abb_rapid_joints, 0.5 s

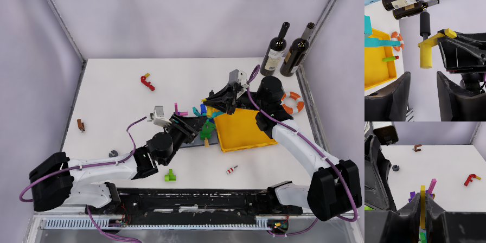R joints 18 73 49 24 -62 -4, 279 -51 306, 16 99 0, 98 -16 8, 6. L joints -65 72 34 36 -34 -74, 230 -30 267, 85 -52 -2, -13 -26 96, 32. Camera -170 12 970, 49 3 -87, 1 -100 -3
T_ROB_R: MoveAbsJ [18.5,72.8,49.3,23.8,-61.5,-4.5], vmax, fine, tool0;
T_ROB_R: g_MoveTo 5.7;
T_ROB_L: MoveAbsJ [-65.0,71.8,34.2,36.3,-33.6,-73.6], vmax, fine, tool0;
T_ROB_L: g_MoveTo 31.9;

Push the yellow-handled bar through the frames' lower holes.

T_ROB_R: MoveAbsJ [18.5,72.9,49.3,23.7,-61.5,-4.6], vmax, fine, tool0;
T_ROB_R: g_MoveTo 0.0;
T_ROB_L: MoveAbsJ [-63.4,80.5,40.4,38.6,-32.4,-75.0], vmax, fine, tool0;
T_ROB_L: g_MoveTo 32.7;
